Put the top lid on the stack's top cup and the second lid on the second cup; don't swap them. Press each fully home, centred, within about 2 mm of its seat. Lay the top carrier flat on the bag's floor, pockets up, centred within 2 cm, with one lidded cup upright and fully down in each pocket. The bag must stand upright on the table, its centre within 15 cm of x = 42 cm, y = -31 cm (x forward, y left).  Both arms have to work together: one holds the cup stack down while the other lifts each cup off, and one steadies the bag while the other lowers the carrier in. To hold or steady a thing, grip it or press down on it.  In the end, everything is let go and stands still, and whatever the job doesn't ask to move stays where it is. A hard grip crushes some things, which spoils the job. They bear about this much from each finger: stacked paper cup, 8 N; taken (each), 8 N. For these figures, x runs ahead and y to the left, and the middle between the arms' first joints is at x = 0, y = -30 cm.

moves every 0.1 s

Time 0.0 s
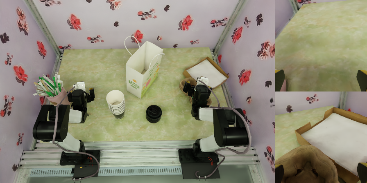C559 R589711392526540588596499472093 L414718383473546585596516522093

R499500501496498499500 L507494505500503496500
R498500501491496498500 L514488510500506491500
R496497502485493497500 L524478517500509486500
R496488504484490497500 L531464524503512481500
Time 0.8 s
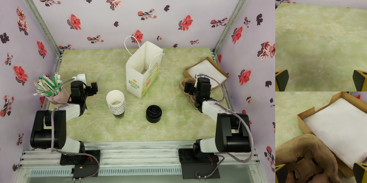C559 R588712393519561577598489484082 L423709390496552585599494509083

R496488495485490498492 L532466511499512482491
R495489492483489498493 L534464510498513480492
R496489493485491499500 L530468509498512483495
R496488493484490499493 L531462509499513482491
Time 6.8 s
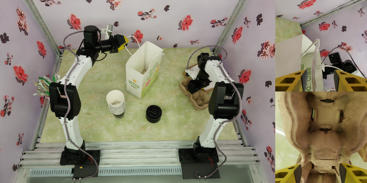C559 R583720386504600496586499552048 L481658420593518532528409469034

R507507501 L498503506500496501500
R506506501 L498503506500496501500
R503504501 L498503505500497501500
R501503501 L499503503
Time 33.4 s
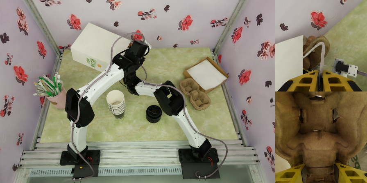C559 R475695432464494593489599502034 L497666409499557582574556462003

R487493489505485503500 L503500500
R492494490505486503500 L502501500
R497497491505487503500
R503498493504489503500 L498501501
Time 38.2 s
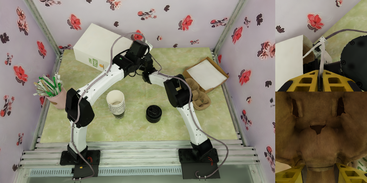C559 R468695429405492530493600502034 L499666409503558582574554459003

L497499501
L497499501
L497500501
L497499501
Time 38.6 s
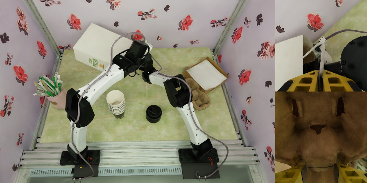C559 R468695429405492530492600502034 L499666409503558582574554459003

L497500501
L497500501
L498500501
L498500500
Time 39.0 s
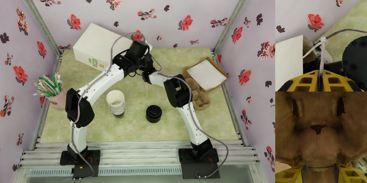C559 R468694429405491530492600503034 L499666409503557582574554460003

hold
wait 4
R499502497500497499500
R497503494500493498500
R497504493500491498500
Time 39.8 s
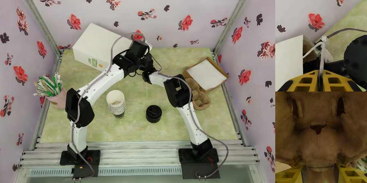C559 R469695429405491530492600503034 L498666409502557582574554460003

R497503493501490498500
R496501493501489498500
R496501493501489498500 L500498500
R496501494500489498500 L500498500
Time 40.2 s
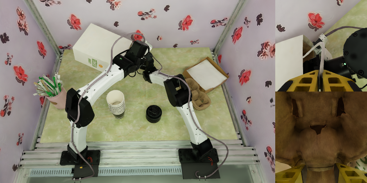C559 R469695430403491524492600504034 L498667409502558582574554460003

R496501495500489498500 L500498500
R497501496500491498500 L500498500
R497501497499493499500
R497502496498494498500
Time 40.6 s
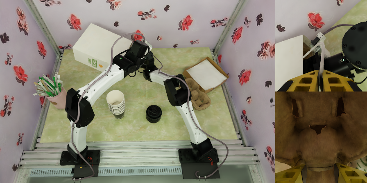C559 R469694430402490520491599506034 L498667409502558582574554460003

R496501496498495498500
R496501496498495498500
R497501496498495498500
R497502496498496498500 L500498500
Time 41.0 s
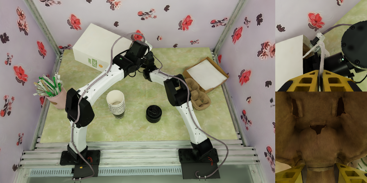C559 R468694430402490518491599507034 L498667409502558582574554460003

R497502496497496498500
R497502497497497498500
R498501497498497499500
R499501498
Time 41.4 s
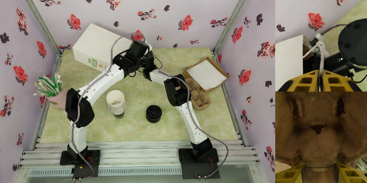C559 R468694429402491516492600505034 L498667409502558582574554460003

R499501499
hold
hold
hold
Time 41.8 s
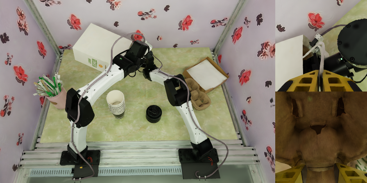C559 R468695429401492515492600504034 L498667409502558582574554460003

hold
hold
R500500500500501500514
R500500500500501500507
hold
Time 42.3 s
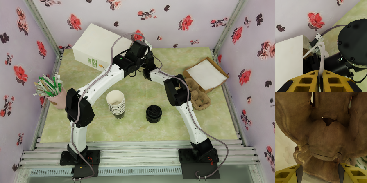C559 R467695429401492515492600504043 L498667409502558582574554460003

hold
hold
hold
hold
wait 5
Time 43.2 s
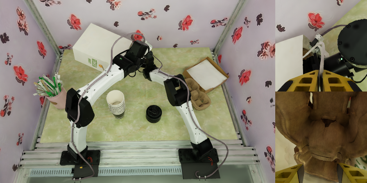C559 R468695429401492515492600503041 L498667409502558582574554460003

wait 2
R500497500
R500497501
R501497501
R501497501
R500497500
R500497500
R500497500
R501497500
R500497500
R500497500
R505494496503499501500
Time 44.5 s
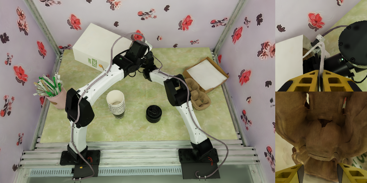C559 R468696429401492515493600503041 L498667409502557582574554460003

R510492492505498502500
R518491487505498503500
R526488484505497502500
R535489482505497502500 L501498501
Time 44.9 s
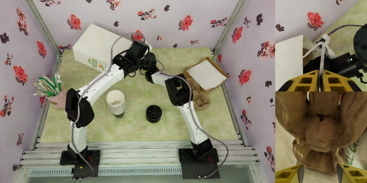C559 R473698426402492517492600504041 L498667409502558581573554459003

R540488480505496502500 L501498501
R542489478505495502500 L500498502
R542488477506495502500 L500499502
R530485480506494502500
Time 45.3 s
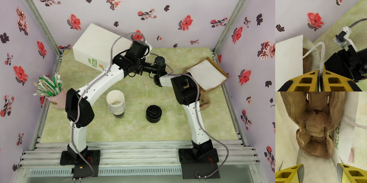C559 R486701423402492518493600504041 L498667409502558581574554459003

R528491480507495500500
R528498480508496497500
R526502481507496496500
R526506479509497492500
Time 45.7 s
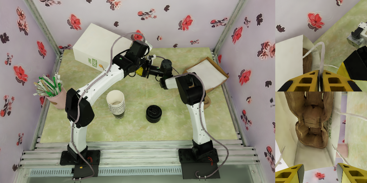C559 R495704419402495518496600505041 L498666409503558582574554460003

R524509474511498488500
R519509472510498487500
R513508466511497486512 L498504501500500499498
R509509461511496484512 L497507501499500498498
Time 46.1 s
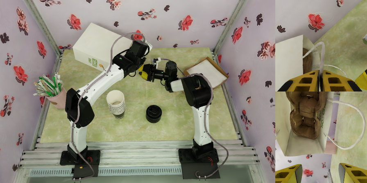C559 R502706410402506519509598515049 L499666409503557582574554460003

R507510461508495485507 L498509500498500497498
R505507459508495484507 L495516499497500496498
R503507457509495484507 L493522499495500495498
R502509459507496485505 L493524500494501494498
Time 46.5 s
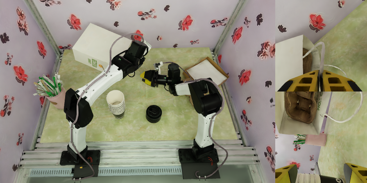C559 R505706399403518518522594526059 L497667410503556583575553461003

R498508456508495484508 L496525500494501492498
R496508454508495483507 L497526500494502491498
R497508458506495484500 L499524498495502491498
R496505457508494483507 L499525498495503490498
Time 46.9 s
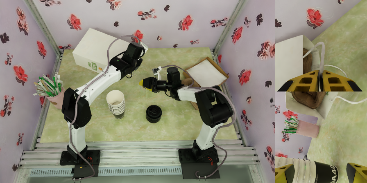C559 R504704387406530518535586537067 L495672411505558581578549460003

R496506456509494480507 L498525499495503489498
R498509464506495484500 L500521498495502490498
R497507464507495483507 L499522499495502489498
R498508464507495481507 L500524499495502489498
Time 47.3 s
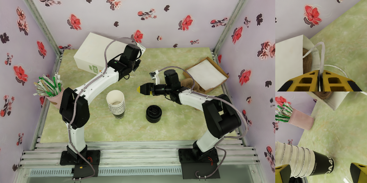C559 R503702377411542519545575548077 L493676411509559580581543459003

R496506460509494477517 L498529498494503488498
R495500460511493476514 L497530499493503488498
R496499465512494476508 L499527498494503489498
R497495471513494476500 L502523497495503489498
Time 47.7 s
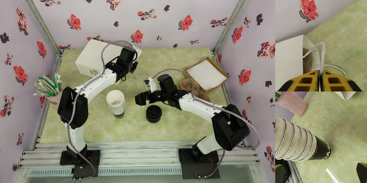C559 R500702366419556519555559559091 L490682412512561578583536458003

R495487477515494477500 L504520496496503491498
R495482481516493477500 L504518495497503493498
R494480483517493478500 L503517496497502494498
R495481484516493477500 L503516495497502495498
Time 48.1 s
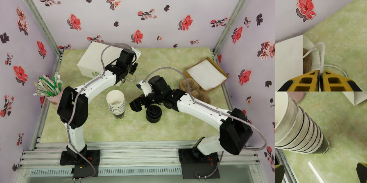C559 R495696358432569524559533574091 L490685412516561578584533457003

R494482485516493478500 L502514496497502496498
R493481487516493478500 L502513495496502496498
R487484491514493481500 L502513495496502496498
R483491495511494483500 L501513495496502497498
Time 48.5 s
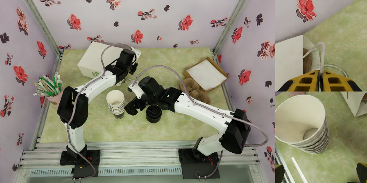C559 R489687353441574532555509583091 L490685413516560578585533458003

R482498497508495486500 L501514495496502497498
R489503498504497489500 L501514494495502497498
R490502499502498492500 L501512495496501497498
R489499500501498495500 L501506497497501498498
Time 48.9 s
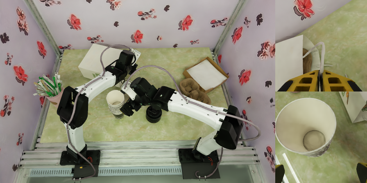C559 R484687353446577534553499585091 L490687412517561577585530457003

R486498499500498497500 L501505497
R486499497500498497500 L501505497
R487500497499498498500 L500504498
R487500497499498498500 L500504498
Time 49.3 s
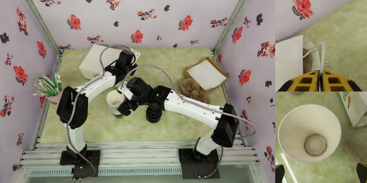C559 R481686353447577535551497586091 L490687412519561577585529456003

R490500498 L500504498
R492499497 L500504498
R494499497 L500504498
R494500497 L500504498
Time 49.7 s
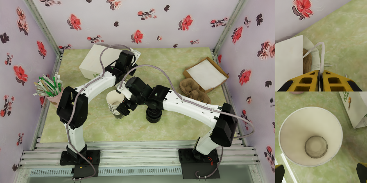C559 R480686354447577535551496586091 L490687412519561577585529456003

R494500497 L500504499
R495500497 L500504499
R496500497 L500504499
R499501497 L500504499
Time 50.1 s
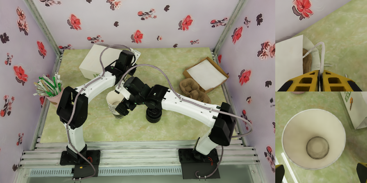C559 R479686353447578534550496586091 L490687412519561577585529456003

R499501498 L500504499
L500504499
L500503499
L500503499
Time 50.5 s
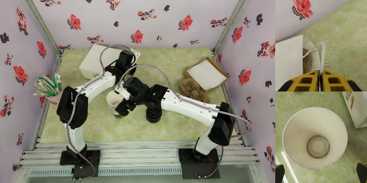C559 R479687353448579533550496587091 L490687412519561577585529456003

L500503499
L500503499
L499503499
L499503499
L499503499
L500503499
L499503499
L499503499499500501528
L499503499499500500528
L500501500500500500519
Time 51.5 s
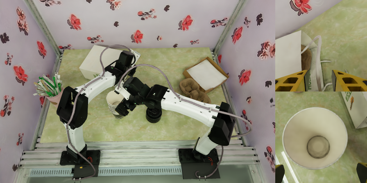C559 R479687353448579533550496587091 L489689411518565574584529455029

L502496503503500498500
L503494504503500498500
L503494505503500498500
L502486504504500498500
L501478504504500498500
L493470501503500498500
L485462498503500498500
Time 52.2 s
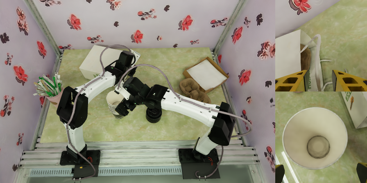C559 R479687353448579533550497586091 L489689410518565574584528454030

L472459494503500498500
L461458490503501498500
L461464488503502499500
L461482481500506500505
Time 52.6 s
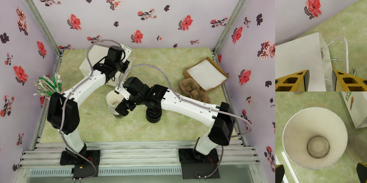C559 R479687353448579533550497586091 L478678409519562576586527456031

L464497476496510500505
L464504472495512500500
L466503469496515498511
L472501465497517497511
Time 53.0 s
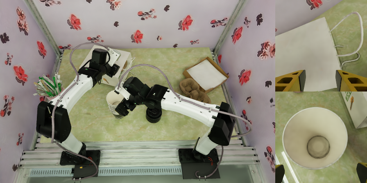C559 R479687353448579533550497586091 L464680402526565571583524449042

L476502462497519495506
L487500471498516496500
R500500500500500500495 L490503468498517495511
R500500500500500500495 L491506464499518494511
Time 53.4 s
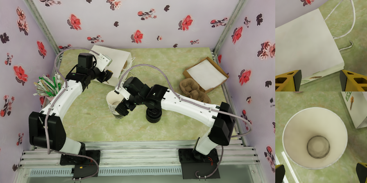C559 R479687353448579533550497586089 L456681394538565566576518438052

L486510457498519493506
L490504467500515494500
L496504466501516494510
L497509462501517493510
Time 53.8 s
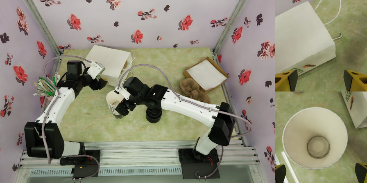C559 R479687353448579533550497586087 L450685385549563560570513430062

L493514456500518492505
L496508466501514493500
L501509465501516493511
L503513461501517492511
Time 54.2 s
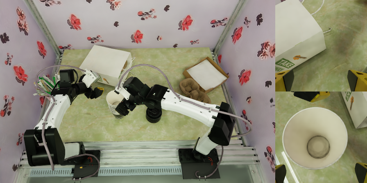C559 R479687353448579533550497586087 L446690376558560555562510423072

L498518455501518490506
L501513463500515492500
L506513463501516490518
L509514461503518489518
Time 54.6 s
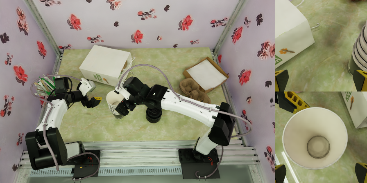C559 R479687353448579533550497586087 L443696367568556548554507416088

L506520457501517487510
L509523456501519484500
L513524456502521481500
L514519463501517482500
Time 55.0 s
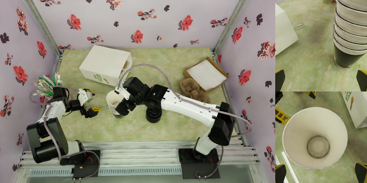C559 R479687353448579533550497586087 L442706357579548538541505409092

L517515468501515482500
L518509475503513482500
L518510478501512482500
L515506481499509484500
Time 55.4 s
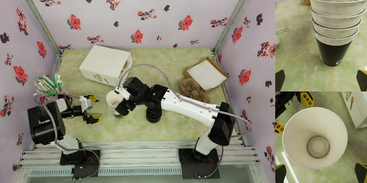C559 R479687353448579533550497586087 L445713352589537528528504404092

L514501485499506486500
L513498489498504488500
L513498491497503489500
L512499491495502489500
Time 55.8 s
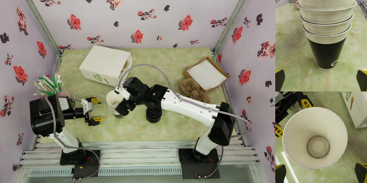C559 R479687353448579533550497586087 L447716351591532524523506403092

L511500492495502490500
L510501493495502490500
L510501493495502491500
L508499494496501492500
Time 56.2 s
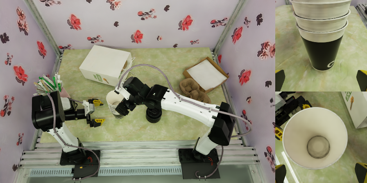C559 R479687353448579533550497586087 L449718350593529521520504402092

L506496496496500493500
L505494496496499493500
L505494496495499493500
L505494495494499493500
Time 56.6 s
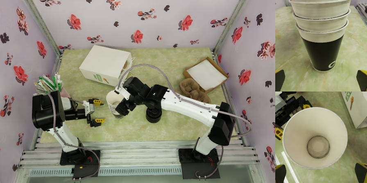C559 R479687353448579533550497586087 L449718350594529521520506402092

L505495494493499493500
L504496494493499494500
L503497494494499495500
L502497496495500497500
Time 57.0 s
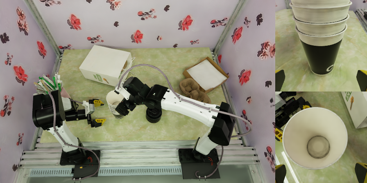C559 R479687353448579533550497586087 L449718349595524521521502402092

L502498497496500498500
L501499498
hold
hold
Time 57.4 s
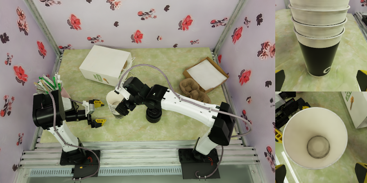C559 R479687353448579533550497586087 L450717349595523520521498402092

hold
hold
R500500500500500500505 L508502503501500501490
R500500500500500500505 L516504505501500501490
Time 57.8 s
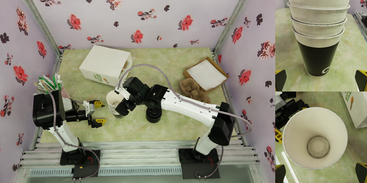C559 R479687353448579533550497586090 L451718347595524519520495402086

L522504508503500501494
L520500518506498501500
L515497525507497501500
L512495527508496501500
